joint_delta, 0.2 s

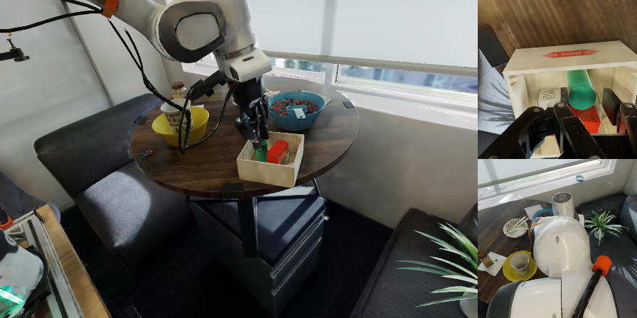R joints 3 17 -25 -116 -1 140 50, 576 -250 69, 6 -16 -99, 95 32 1, 40. Camera 214 -579 393, 52 60 -61, 69 -71 -12

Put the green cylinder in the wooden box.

R512414487501455413521499
